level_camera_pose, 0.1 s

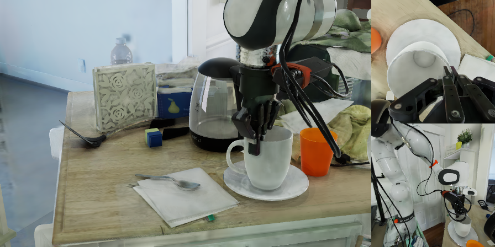R 134 398 850, 1 100 -2, -66 -1 -75, 6. Camera 498, 0 38 93, 100 0 0
R534600462501600498434499425006

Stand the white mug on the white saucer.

R533599463500600499434500425000
